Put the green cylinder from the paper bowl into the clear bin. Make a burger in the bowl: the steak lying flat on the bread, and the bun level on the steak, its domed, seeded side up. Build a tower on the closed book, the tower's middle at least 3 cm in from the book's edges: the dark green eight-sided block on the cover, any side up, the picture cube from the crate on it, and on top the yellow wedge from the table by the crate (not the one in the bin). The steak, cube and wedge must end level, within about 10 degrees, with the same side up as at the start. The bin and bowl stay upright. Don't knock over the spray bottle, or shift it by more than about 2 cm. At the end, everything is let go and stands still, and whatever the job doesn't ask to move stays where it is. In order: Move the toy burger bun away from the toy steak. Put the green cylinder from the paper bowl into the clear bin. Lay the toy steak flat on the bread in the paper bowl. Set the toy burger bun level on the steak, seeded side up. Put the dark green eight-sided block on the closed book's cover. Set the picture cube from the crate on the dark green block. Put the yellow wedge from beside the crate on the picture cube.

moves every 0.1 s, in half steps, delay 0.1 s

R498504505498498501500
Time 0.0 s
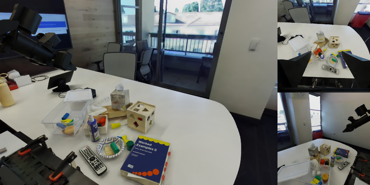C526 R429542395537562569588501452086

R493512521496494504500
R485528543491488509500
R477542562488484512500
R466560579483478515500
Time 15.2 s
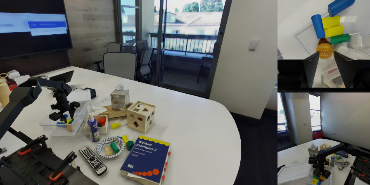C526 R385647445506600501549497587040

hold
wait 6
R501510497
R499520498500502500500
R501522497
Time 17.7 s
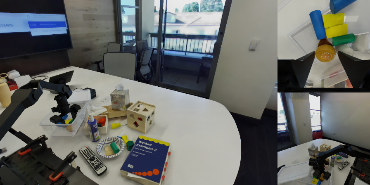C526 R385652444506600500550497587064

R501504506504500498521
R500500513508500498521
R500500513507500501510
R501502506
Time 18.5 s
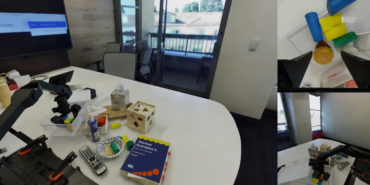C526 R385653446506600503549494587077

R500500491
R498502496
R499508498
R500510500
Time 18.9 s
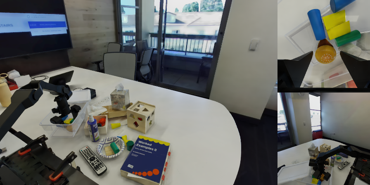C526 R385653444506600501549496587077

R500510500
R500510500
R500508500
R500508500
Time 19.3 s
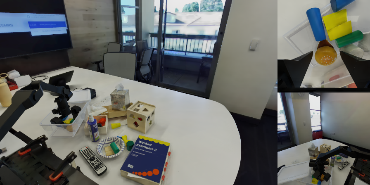C526 R385655445506600501549496587077

R500506500
R499510498
R500508500
R500506500
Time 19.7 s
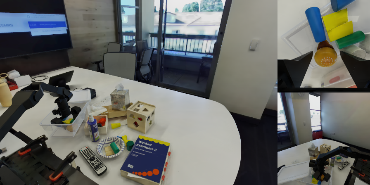C526 R385656445506600501549496587077

hold
hold
hold
R500500500500500500495
R500500500499500498495
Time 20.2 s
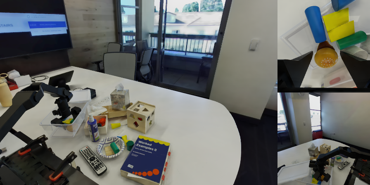C526 R385657445506600501549496587075

R502500499499500498490
R500500500500500500490
R500500500500500500490
R500500500500500500490
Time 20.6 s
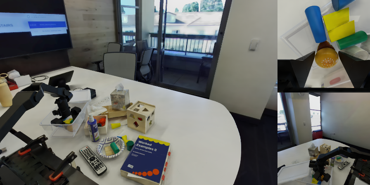C526 R385657444506600501549496587064

R500500500500500500490
R497500499500500500490
R500500500500500500495
R500500500500500500495
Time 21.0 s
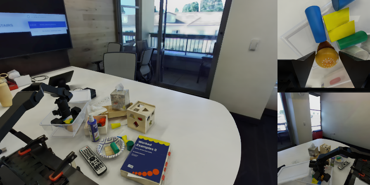C526 R385657444506600501550496587062

R500488500500500500495
R500476500500500500505
R500480500
R501480502
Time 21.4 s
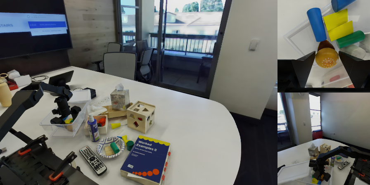C526 R385654444506600500550496587062

R499476498
R500472500
R500472500
R500472500
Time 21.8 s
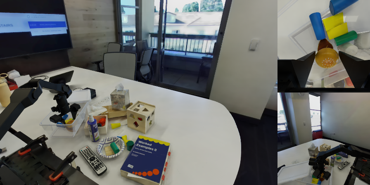C526 R385650445506600501550496587062

R498478501
R498488501
R500496500
hold
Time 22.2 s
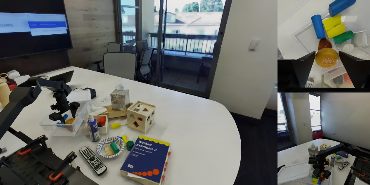C526 R385647444506600500550497587062

hold
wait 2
R501476493500506500500
R502426472503516501500
R503392452503524501500
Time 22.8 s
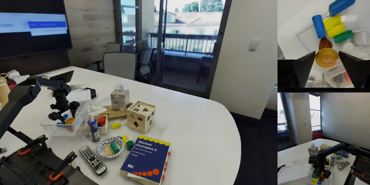C526 R385643443506600500552497586062

R501408453502522499500
R499456476500510500500
R500492491
hold
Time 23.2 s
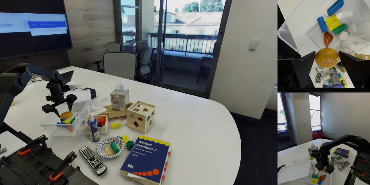C526 R385628437506600501562495579062

hold
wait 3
R502500495500506500500
R507498483501518502500
R517494467503534501500
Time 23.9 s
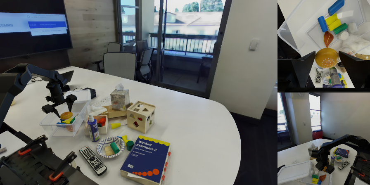C526 R386629436506600501563495578062

R523492451504550500500
R524494435504560503500
R524494426504564503500
R522496422504560503500
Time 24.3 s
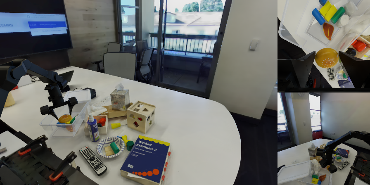C526 R390627426506600501586494551062

R518498429505554502500
R512502438503544501500
R507502461503528501500
R503500483500512500500
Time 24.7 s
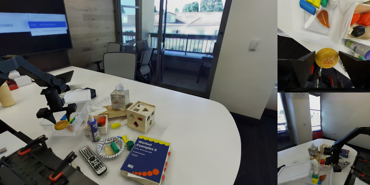C526 R393626413506600502598494519062

hold
hold
hold
hold
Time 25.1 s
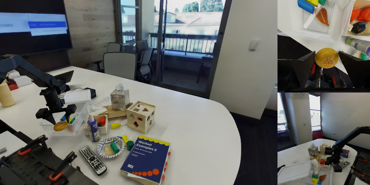C526 R394626412506600502599494516063

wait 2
R502518499500502500500
R502566495498508501500
R503618483496514502500
R505642469496518500500
R503630461496516500500
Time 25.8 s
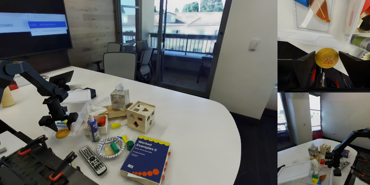C526 R394642410505600500599495510063

R502588468498512501500
R501536484
R499510494
R502506490
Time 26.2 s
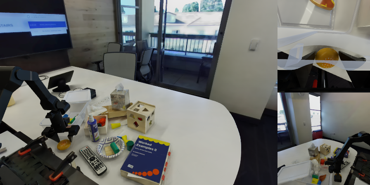C526 R394655407504600502600496503063

R500506491
R502506490
R502506490
R499506489
R502506490
R501506488
R502506490
R502506490
R499506489
R500506491
R500506491
R502510490
R501514488
R500516491
R502518490
R501518488
R502520486495500498500
R502518486495500498500
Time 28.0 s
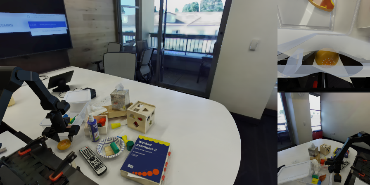C526 R394655408504600503600496503063

R500516487
R502512486
R501510488
R501510488
R500512487
R500512487
R501512484
R502510486
R502512486
R501512484
R501512484
R501512484494500501500
R502512486
R502510486495500498523
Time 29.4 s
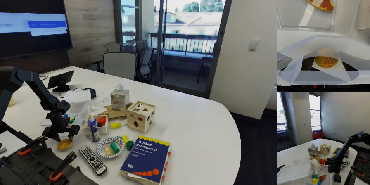C526 R394656409504600504600496503063

R500510487495500498523
R502512486496500500515
R502512486
R499512485
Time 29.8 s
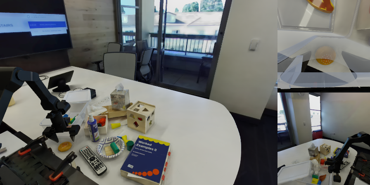C526 R394656409504600504600496503086

R503516470490500498500
R502510477492500497500
R501510479493500499500
R500500482493500499500
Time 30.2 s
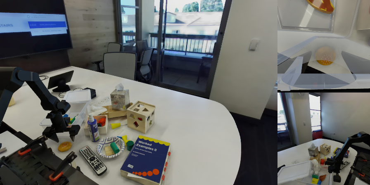C526 R394656409504600504600496503085

R500488482493500499500
R502482481493500499500
R501476488
R501484497
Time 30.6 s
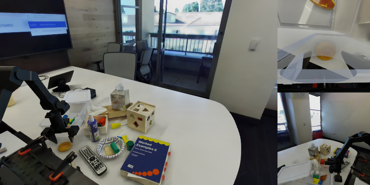C526 R394654405505600498600495503085

R500486500502500499460
R502484499500500500460
R502488499500500500472
R500494500500500500494
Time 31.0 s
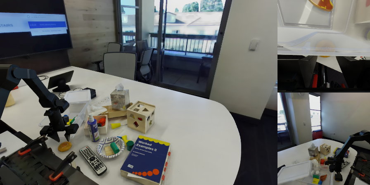C526 R394651404505600498600495503041

R499500498500500500510
hold
hold
hold
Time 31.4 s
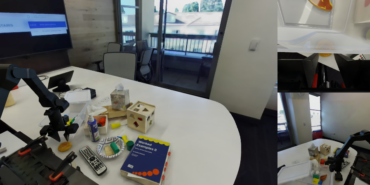C526 R394651404505600498600495503042

hold
R508492498498498501500
R527474496496492502500
R554450487495486503500
R575428476491482504500
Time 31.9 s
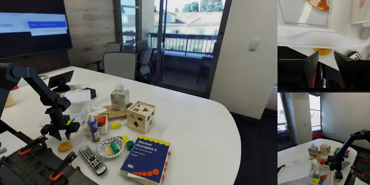C526 R398647404505600497600496506042

R585414465490478507500
R587406455491478509500
R578408446491478509500
R566416448494480510500
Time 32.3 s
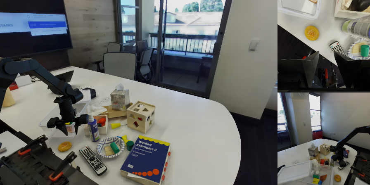C526 R414630396500600491598501520042

R547434450495482509500
R529458468498490505500
R510482488
hold
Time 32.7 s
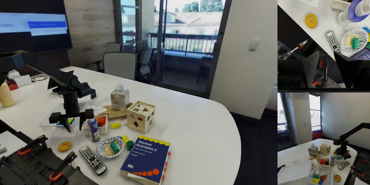C526 R423619388497599488595507530042

hold
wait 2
R512506507501498502500
R540522523504492500500
R581544538509486500500
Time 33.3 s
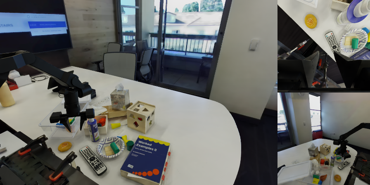C526 R424620389496599488595507531042

R616566545512482501500
R638584539513478500500
R644592525512476496500
R631592509511478495500
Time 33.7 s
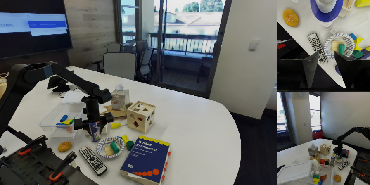C526 R447634396497600495590505543042

R608578498509482496500
R569550495505488497500
R529520499
R504504500
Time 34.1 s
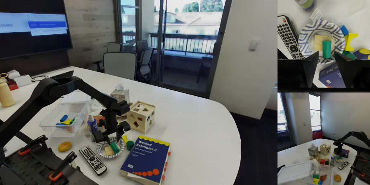C526 R466647396500600500585500553042

hold
hold
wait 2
R503520501
R504552500
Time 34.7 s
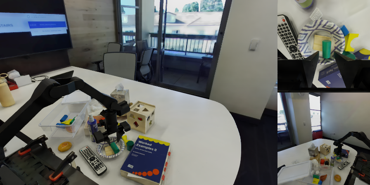C526 R466648396500600500585501553042

R504562500
R502538499
R503508501
R504496503
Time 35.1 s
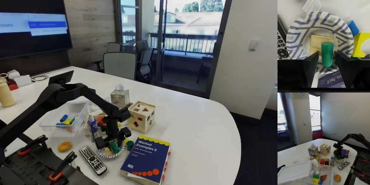C526 R466657395499600499585501553042

hold
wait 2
R500500500500500500495
R500500500500500500495
R500500500500500500490
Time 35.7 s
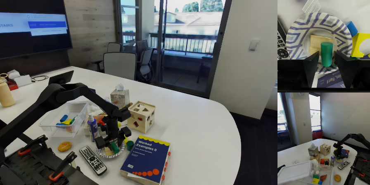C526 R466657396500600500585501553037

R500500500500500500490
R500500500500500500490
R500500500500500500490
R500500500500500500495
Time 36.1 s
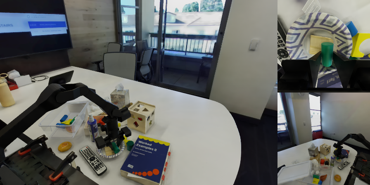C526 R466657396499600500585501553028

R500500500500500500495
R500488500500500500495
R500476500500500500505
R499482498
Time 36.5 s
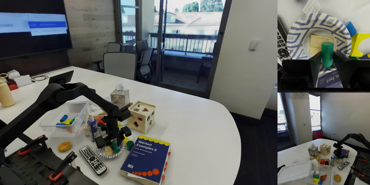C526 R467655396500600500585500553027

R499482498
R498478496
R499470498
R500472500
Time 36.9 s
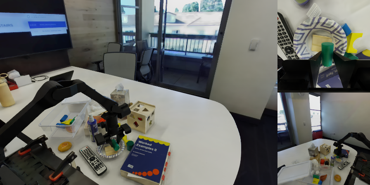C526 R467651396500600500585500553027

R497486499
hold
hold
hold
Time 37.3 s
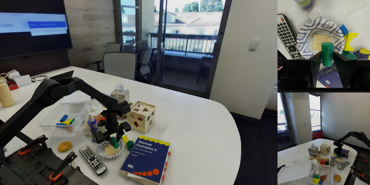C526 R466648396500600500585501553027

R488480508501502502500
R455426531504508504500
R413362554508514507500
R375324555507518510500
R360318538507518510500
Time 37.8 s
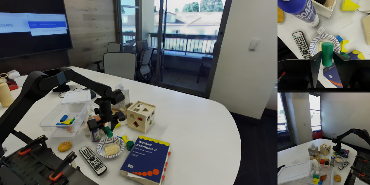C526 R455629403497600504588501548027

R371344514504516512500
R411400499502512508500
R463458498502506504500
R492494497
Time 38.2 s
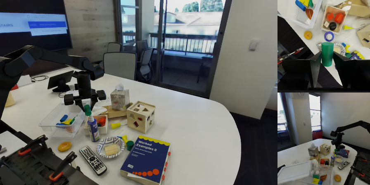C526 R434603407491599507592506539027

hold
hold
hold
R496504504
R480514519500504504500
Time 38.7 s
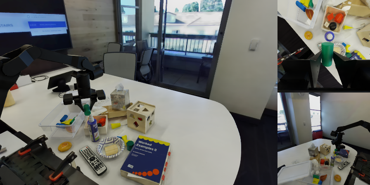C526 R434602406491599507592506538027

R459528538502510508500
R436542552501514511500
R418550560500516513500
R399560563497518517500
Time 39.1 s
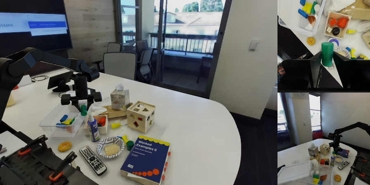C526 R424608414486599508594510533027

R384564564498520519500
R374570556495522521500
R365570547492522520500
R368568536489520519500
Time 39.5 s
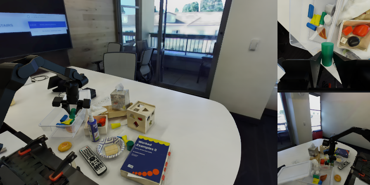C526 R404620425476597509595521521027

R374562524489518519500
R384556513488516517500
R404546505488514512500
R427536500491510509500
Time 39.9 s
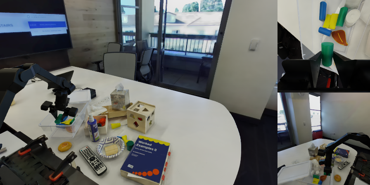C526 R379632430466594505594534507027

R455522500494506505500
R482510500
hold
hold
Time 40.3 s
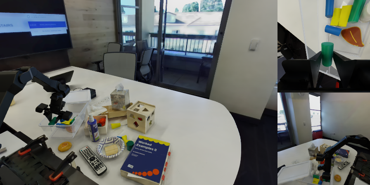C526 R369637430462592503593538500027

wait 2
R500512500
R501522502
R499530498
R499530498
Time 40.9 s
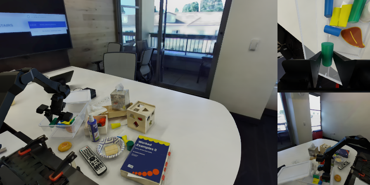C526 R369640430462592503593538500027

R500522500
R500520500
R500520500
R500522500
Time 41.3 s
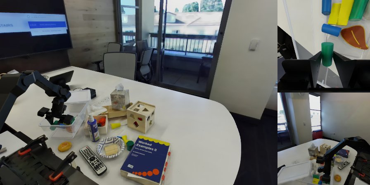C526 R369645430462592503593538500027

R497520499
R500518500
R500516500
R500514500
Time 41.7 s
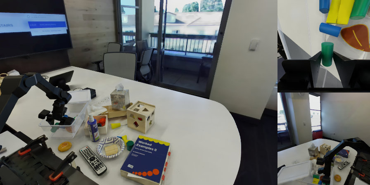C526 R369649430462592503593538500027

R498512501
R498510501
R499510498
R500510500
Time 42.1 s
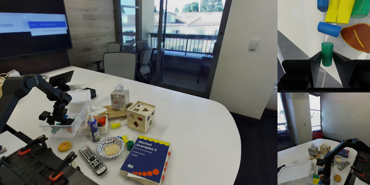C526 R369651430462592503593538500027

R500512500
R499512498
R498508501
R497508499
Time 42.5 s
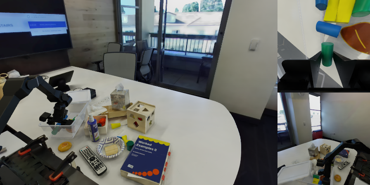C526 R369653430462592503593538500027

R500510500
R500510500
R500510500
R500510500
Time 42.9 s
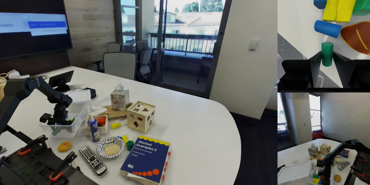C526 R369655430462592503593538500027

R500510500
R500504500
hold
hold
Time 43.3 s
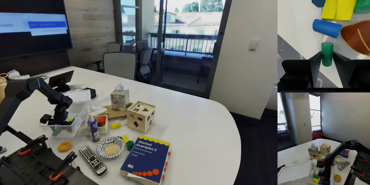C526 R369657430462592503593538500027

hold
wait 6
R498500501502500499517
R498500501502500499517
R500500500500500500511
